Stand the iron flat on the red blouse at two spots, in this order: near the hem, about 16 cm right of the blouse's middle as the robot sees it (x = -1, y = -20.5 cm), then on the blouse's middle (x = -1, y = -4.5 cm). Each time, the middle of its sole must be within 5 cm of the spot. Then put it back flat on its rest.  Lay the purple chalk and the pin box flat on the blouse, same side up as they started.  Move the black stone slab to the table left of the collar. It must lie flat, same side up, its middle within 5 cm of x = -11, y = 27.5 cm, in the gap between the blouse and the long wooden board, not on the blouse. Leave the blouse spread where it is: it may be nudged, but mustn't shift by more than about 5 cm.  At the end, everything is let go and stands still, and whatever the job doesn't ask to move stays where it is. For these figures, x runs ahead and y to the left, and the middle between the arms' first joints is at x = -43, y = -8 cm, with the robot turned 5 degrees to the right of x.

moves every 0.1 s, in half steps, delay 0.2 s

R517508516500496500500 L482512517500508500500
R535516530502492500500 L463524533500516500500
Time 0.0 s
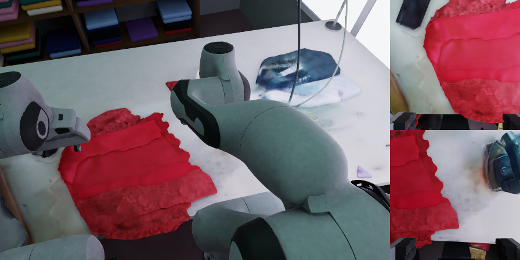C555 R512672373499600495597502523078e537584264 L399672347502600498597499522078e425584237

R555524548502486500500 L445536550500524500500
R569532561502484498500 L428548561498530500500
R576536567500482498500 L423554568496532501500
R556530554500486498500 L438546555494524501500
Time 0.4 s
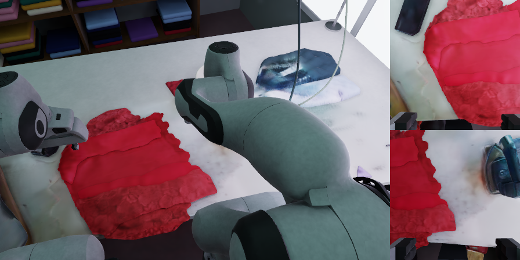C555 R517674377498600497596502527078e537583267 L395674351502600501599498514078e423582242

R556530554500484498494 L440546555494526501500
R558530557500484498494 L435546558496528501500
R567532563501482496500 L427550565497532504500
R555526552501486496500 L440542551497524504500
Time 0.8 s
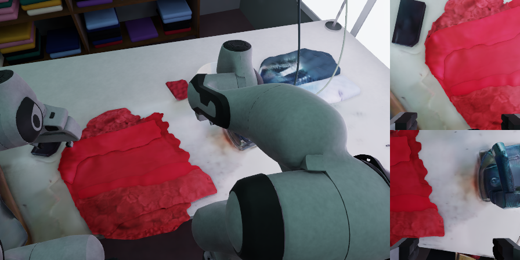C555 R524678384498600497594503533068e536580275 L387680359502600500600498502078e418579255

R558528555501484496500 L440546555495526503500
R562530558500484498500 L437548558496528501500
R571534564502482498500 L429550565498532502500
R559530551500486498500 L442542553498524502500
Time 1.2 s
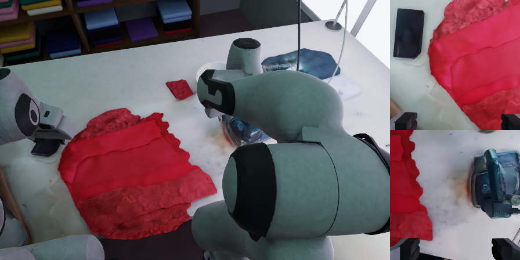C555 R532681391499600498592502539071e536578284 L379684366502600500599499490078e415578267

R560532553501484496496 L442546555498524502500
R560532555501484496500 L441550559498526502500
R567534563503482496500 L433552566498530500500
R555528550501486496505 L446546554498524500500
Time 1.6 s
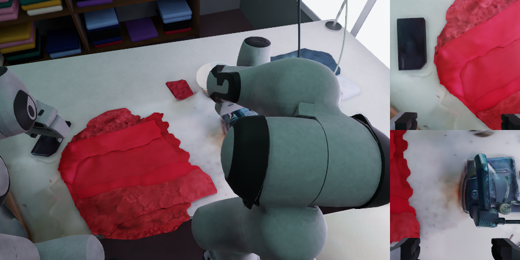C555 R540684397499600499589502545063e535578292 L371689372500600500598500478078e411578278

R550528545500488498500 L443548558498524498500
R543526541500488498500 L440552561498526498500
R543524541502488500500 L431554567500530498500
R532520533502490500500 L444546554498522498500
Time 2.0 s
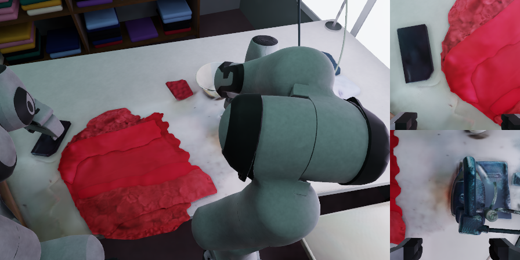C555 R547687403500600499586500551065e535578300 L363694379500600499594500466078e408581289

R521516525502494500500 L440550555498524498500
R513512515 L439552559500526498500
R506508509 L431554567500530498500
R505506507 L444548554500522498500
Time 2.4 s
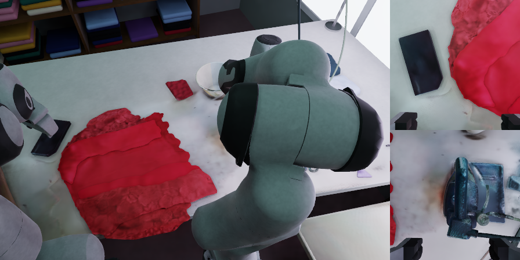C555 R551689406501600499585500553065e535578305 L356699386500600499589500455078e404585299

R505506507 L443550558500522498500
R505506505 L447550559500524498500
R505506505 L449548559500524498500
R504504503 L452546555500522498500
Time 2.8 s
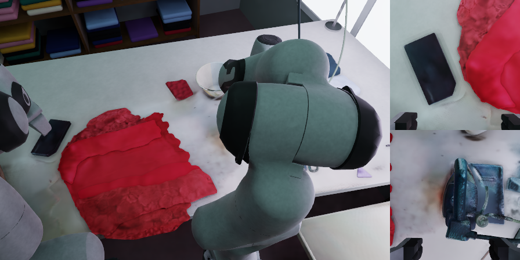C555 R551689407500600500584500554065e535578305 L348704393499600499583500445078e400590307

L462540543500516498500
L468536536501514496500
L473530531501512496500
L476526528501512496500
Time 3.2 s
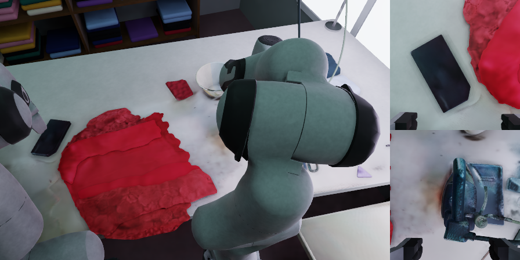C555 R552690408500600500584500554065e535578306 L342708398498600500578501438078e397594313

L480524527499510496500
L483524523499508496500
L483524521499508496500
L484524519499508496500
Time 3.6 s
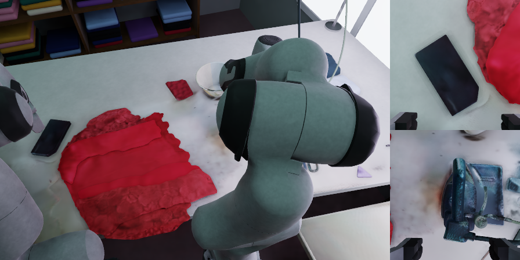C555 R552690408500600500584500554065e534578306 L339710401498600500576502434078e395597316

L486522518499508494500
L489520514499506494500
L494516511499504494500
L496514507497504495500
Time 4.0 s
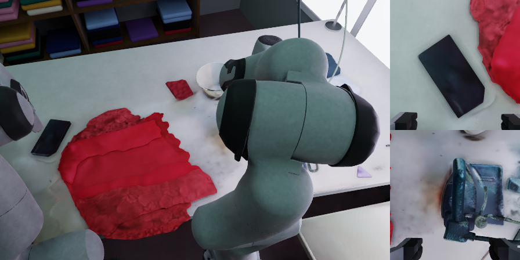C555 R552690408500600500584500554065e534578306 L337711403498600501574502432078e394598318

L499514506497502495500
L501512504497502495500
L501514504497502495500
L499512504
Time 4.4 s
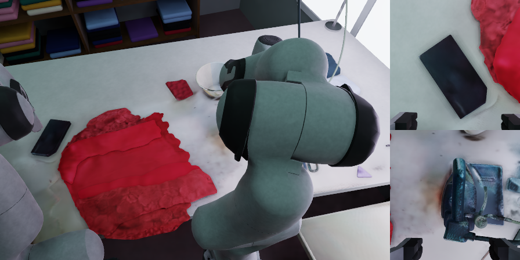C555 R552690408500600500584500554065e534578306 L336711403498600500573502432078e393599318

L499508504
L498504502
hold
hold
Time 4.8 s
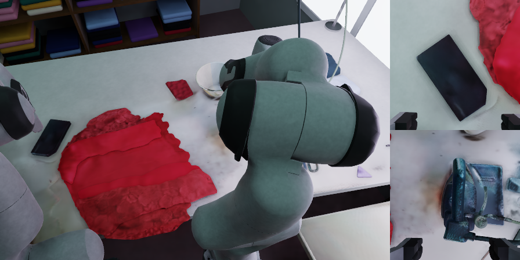C555 R552690408500600500584500554065e534578306 L336713404500600499573500431078e393600319

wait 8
L511512517
L519524535
L529540555
L534554572500496500500
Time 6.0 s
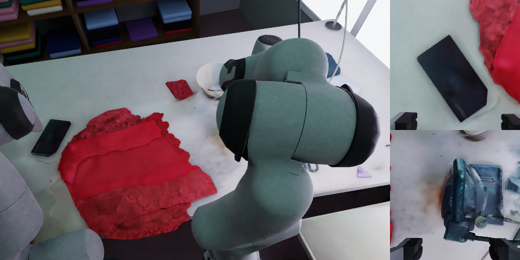C555 R551690408500600500584500554065e534578306 L337713405500600500572500431078e393602320

L533560578500494502500
L532566584500492502500
L529568586499492504500
L525564585501492504500
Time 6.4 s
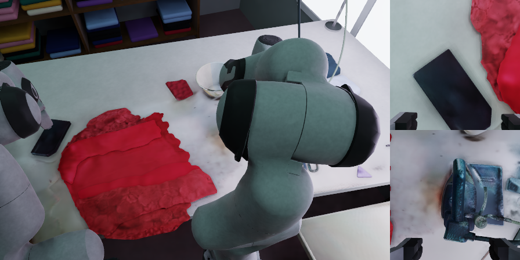C555 R551690408500600500584500554065e534578306 L343720413502600500572499430078e393607325

L522572580501492504500
L520574573501492504500
L511562557501492504500
L505562544501494504500
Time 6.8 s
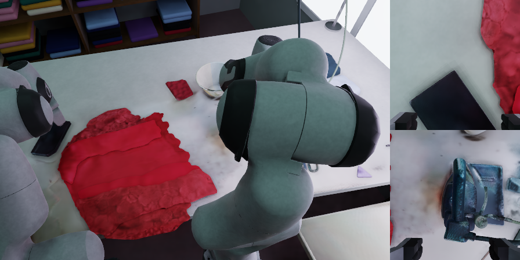C555 R551690407500600500584500554065e535578306 L348728423501600500573499431078e393615332

L499558535501494504500
L498554528501494504500
L499546526501494504500
L499540524503494505500
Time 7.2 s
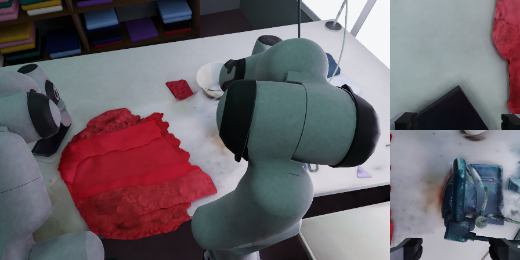C555 R551690407500600500584500554065e535578306 L350736426502600498573498432078e392621336

L498534522503494505500
L498532520505496505500
L496530518505496505500
L496530518505496505500
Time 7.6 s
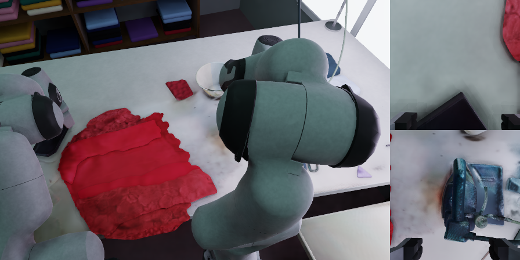C555 R551690407500600500584500554065e535578306 L350740427502600498573497432078e392625338

L497530516503496505500
L497528516505496503500
L497522516505494503500
L497516516505496505500
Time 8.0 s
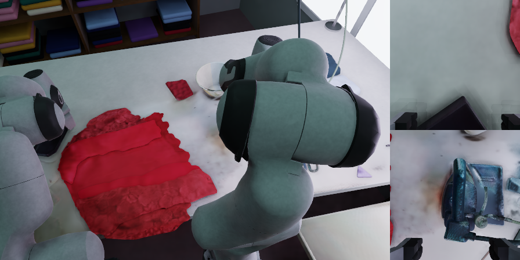C555 R551690407500600500584500554065e535578306 L350743427502600498573497432078e392627339

L495512515505496505500
L495510515505496505500
L495510515503496505500
L498510512504496503500
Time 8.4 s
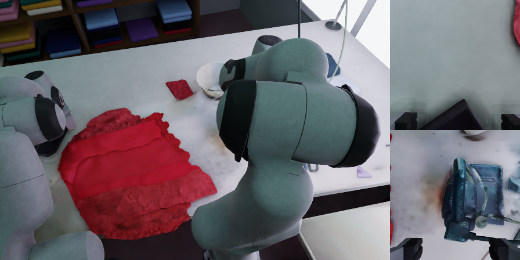C555 R551690407500600500584500554065e535578306 L350744428502600499574498432078e391628339

L498508508
L499504506
L500500502
hold
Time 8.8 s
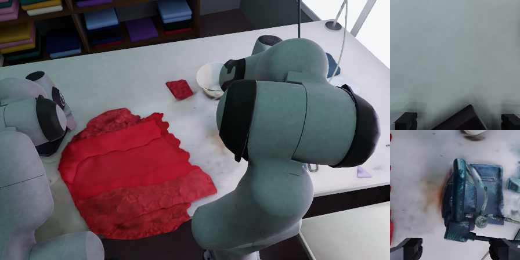C555 R551690407500600500584500554065e535578306 L349745429501600500575500434078e391629339

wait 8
L492498490
L481498482
L474498476498496502500
L469498473498492502500
L466498468498486500500
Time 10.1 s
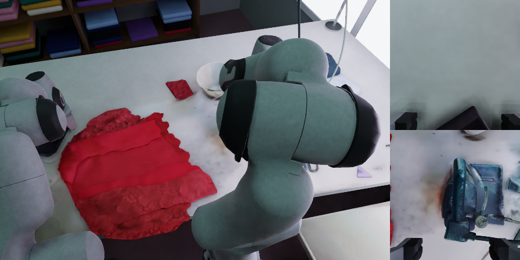C555 R551690407500600500584500554065e535578306 L348745429500600500575500434078e391630339

L468498467500482500500
L465498462500478500500
L462496457500476500500
L458496448500472498500
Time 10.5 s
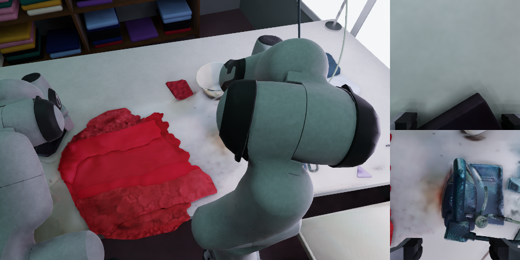C555 R551690407500600500584500554065e535578306 L344746427500600500580500439078e389629339

L457494442500468498500
L460494437500466498500
L463492433500466498500
L469492430501466496500
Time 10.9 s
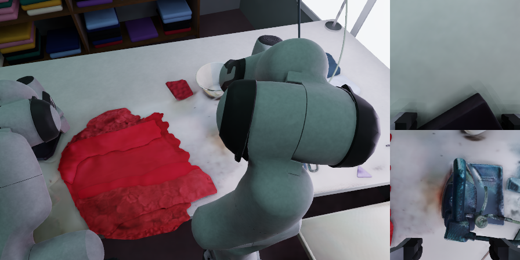C555 R551690407500600500584500554065e535578306 L338746422499600499587501450078e388628338

L476492428501468496500
L483492425503468496500
L487490424503470496500
L496490422503472496500
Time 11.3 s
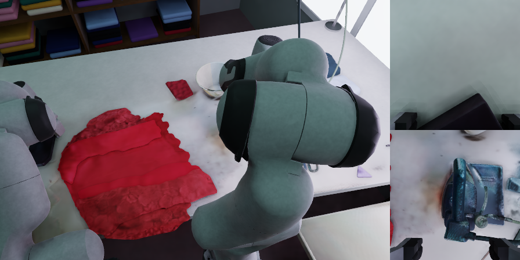C555 R551690407500600500584500554065e535578306 L333746414499600499593501464078e387625336

L502490419501474496500
L509490416501478496500
L513490415501480496500
L519490416501482496500
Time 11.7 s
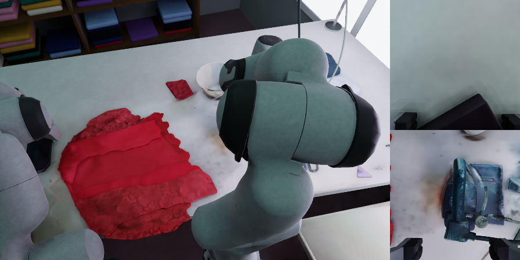C555 R551690407500600500584500554065e535578306 L331746406499600499597501475078e386621334

L524490415501482496500
L527488418501484496500
L531488419501486496500
L533488419501488494500
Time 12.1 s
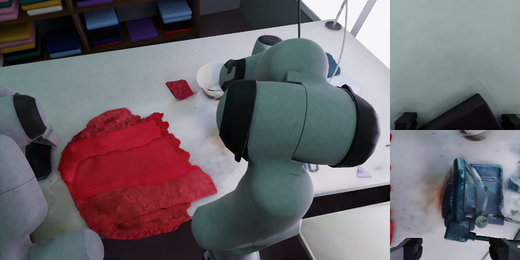C555 R551690407500600500584500554065e535578306 L333747397499600499598501481078e387617331

L535486419500488492500
L535486419500488490500
L537484422502490490500
L538486424502490490500
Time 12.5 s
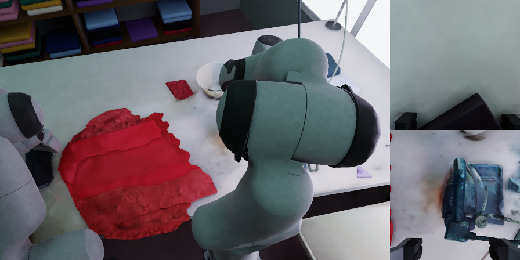C555 R551690407500600500584500554065e535578306 L336746388501600498599499485078e388612328

L540486425504492493500
L542488427504492493500
L542488427503494495500
L542488427503494495500
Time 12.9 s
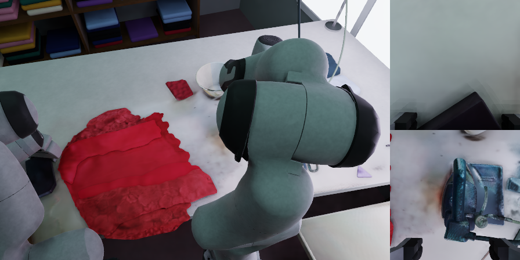C555 R551690407500600500584500554066e535578306 L340746380503600498599497490078e388608325

L542488425503494496500
L542490425503494496500
L542490425503494496500
L544488425503494496500
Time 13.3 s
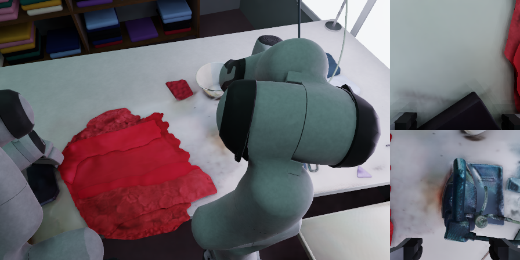C555 R551690407500600500584500554066e535578306 L344746373503600498600497492078e389604322

L544488425503494496500
L544488425503494496500
L542488425503494496500
L542488427503494496500
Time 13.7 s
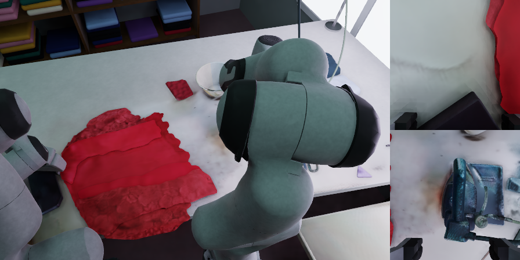C555 R551690407500600500584500554066e535578306 L349746365504600498600496496078e390601319

L539488430503496496500
L533488441
L529490449503498496500
L524490454
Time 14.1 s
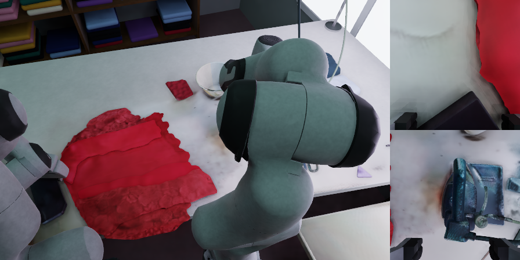C555 R551690407500600500584500554066e535578306 L353746358504600498600496499078e391599316

L521490457502498498500
L521490459
L520492461
L517492467
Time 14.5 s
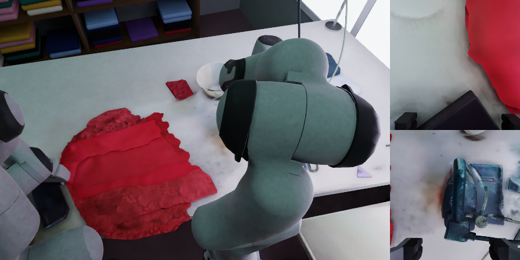C555 R551690407500600500584500554066e535578306 L355745354504600499600496500078e391597315

L517492467502498498500
L515492466
L515492468
L512492472
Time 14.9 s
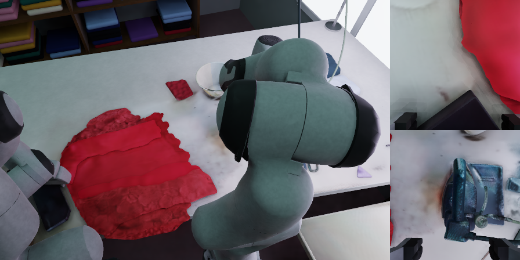C555 R551690407500600500584500554066e535578306 L357745352504600499600496501078e391597314

L509492475
L509492477
L508492479
L508492479
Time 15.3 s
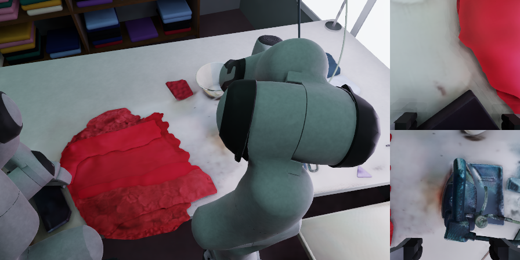C555 R551690407500600500584500554066e535578306 L357745351504600499600496501078e391596313

L506494481
L505494487
L501496494
hold
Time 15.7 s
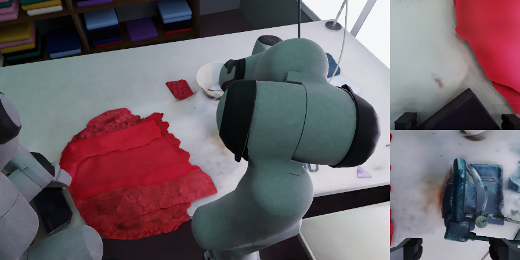C555 R551690407500600500584500554066e535578306 L358745349505600500600495501078e392595312

hold
L497502504
L497502504
L497502504
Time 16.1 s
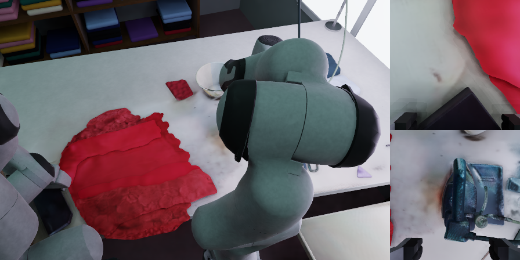C555 R551690407500600500584500554066e534578307 L359744348505600500600495501078e392594311

L497502504
L497502504
L497502504
L497502504
R496526511500502500496 L498480510
R492552521500504500500 L499458514
R488580530500506500493 L499436514
R486602540500508500500 L502422509
R487612544500508500500 L507416504
R492606541500508500500 L511406496496498499500
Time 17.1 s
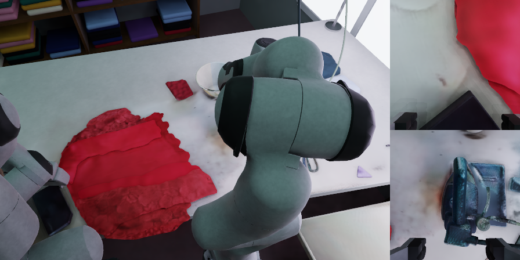C555 R550696409500600500585500553059e533580312 L357739351504600501600496500078e395592308

R497596536 L515400489
R500586531 L515394487496496501500
R503576525504502501494 L515390485496496501500
R504572521504500501494 L516388483496496501500
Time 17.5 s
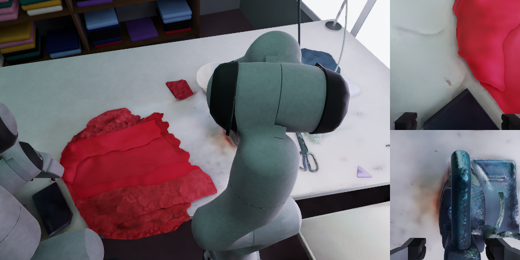C555 R548709412501600498587501550059e531583324 L356726352503600502600497499078e400585298

R507570518 L516390481496496501500
R507552514 L516392481496496501500
R510536512 L516402481495496503500
R510522512 L514414480495494503500
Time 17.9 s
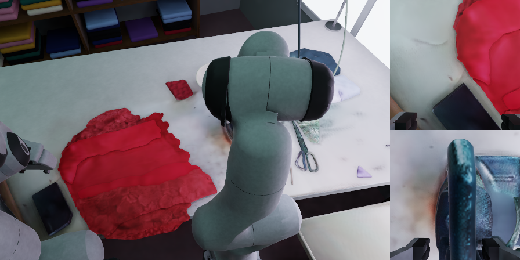C555 R547717413501600498587501549051e529586331 L356710352502600502600498499078e406580284

R510514512506498501500 L512430480495494503500
R510512510505498503500 L508450479496494501500
R509512506 L506462479494496501500
R505510503 L506470479493496503500
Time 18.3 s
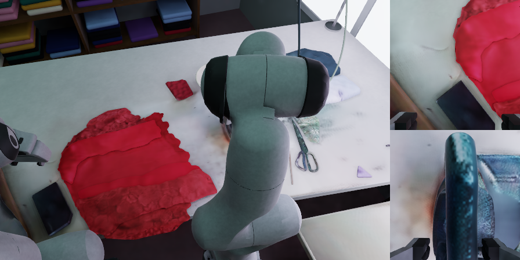C555 R548719414500600499587500549051e529587333 L357699353501600503600499499078e410578273

R502506502 L504474480491496502500
L504476482493496503500
L502476482493496503500
L501476484493496503500
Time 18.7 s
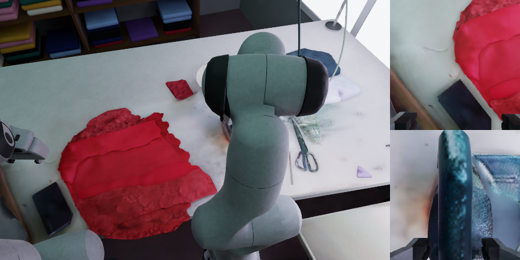C555 R549720415500600500587500550051e529588334 L358695352501600503600499499078e411578269

L501476484491494502500
L501480486491494502500
L501484486491494502500
L499490487491496502500
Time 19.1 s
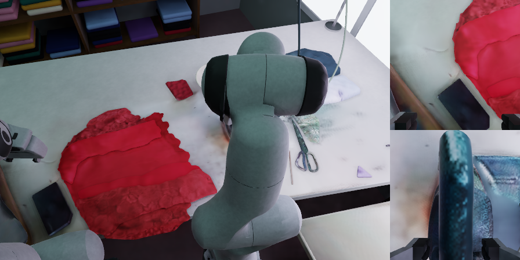C555 R549720415500600500587500550051e529588334 L358692351501600503600499499078e412578266

L498494489491496502500
L498496489491496502500
L498496489491496502500
L498496491493496503500
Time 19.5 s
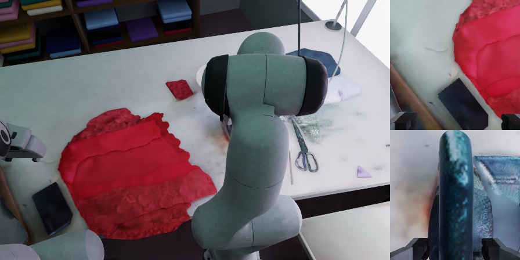C555 R549720415500600500587500550051e529588334 L358691351501600503600499499078e413578265

L499496496
hold
hold
hold
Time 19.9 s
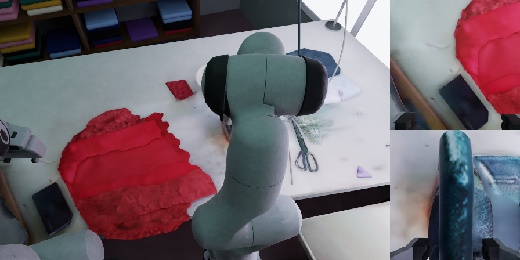C555 R549720415500600500587500550051e529588334 L358691350500600500600500501078e413578265

hold
hold
R500498498500500500460
R500498498500500500460
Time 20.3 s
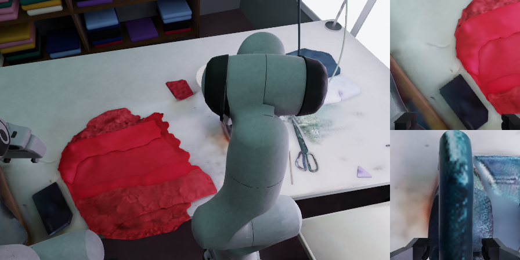C555 R549720415500600500587500550051e529588334 L358690350500600499600500501078e413578265

R500498498500500500463
R500498498500500500477
R500498498500500500477
R500498498500500500477
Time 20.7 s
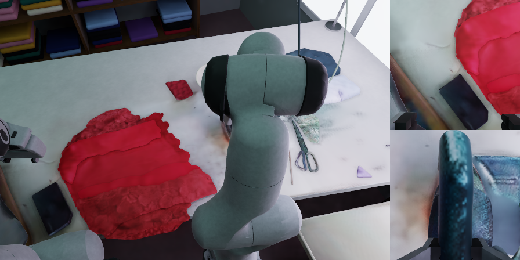C555 R549720415500600500587500550024e529588334 L358690350500600499600500501078e413578265

R502482511
R505466524
R505438527
R506410532
R490382527
R473356521507502497490
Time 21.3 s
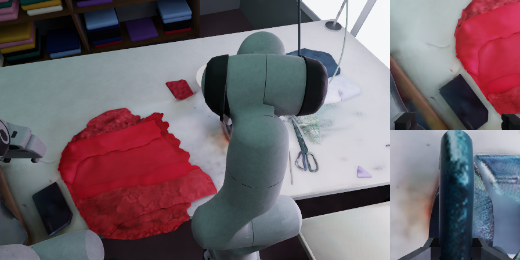C555 R548720414499600497586503550023e529587333 L358690350500600499600500501078e413578265

R443364511509504498490
R420384500509504498490
R406408489509504498490
R429430487508504500490
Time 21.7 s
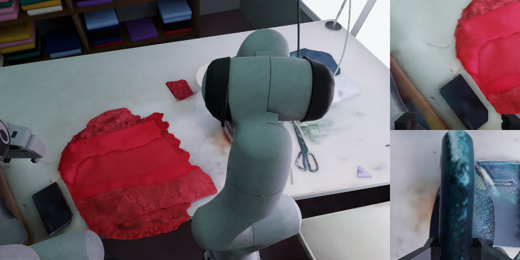C555 R543710415499600496587502549023e529585328 L358690350500600499600500501078e413578265

R429442485508504500490
R429444485509506498490
R421442488511506498490
R435438497511504498490
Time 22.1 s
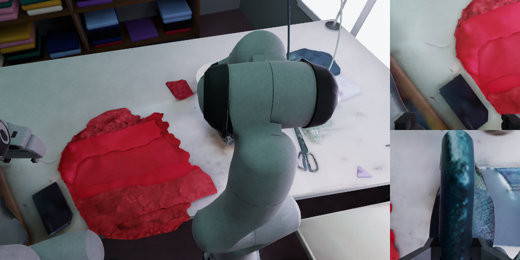C555 R531709410499600495588503548023e528582322 L358690350500600499600500501078e413578265

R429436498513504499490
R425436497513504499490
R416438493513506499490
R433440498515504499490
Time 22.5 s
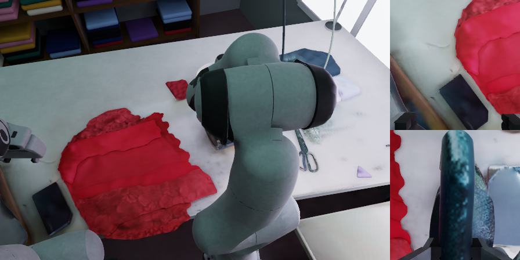C555 R521709406499600494588503547023e526581319 L358690350500600499600500501078e413578265

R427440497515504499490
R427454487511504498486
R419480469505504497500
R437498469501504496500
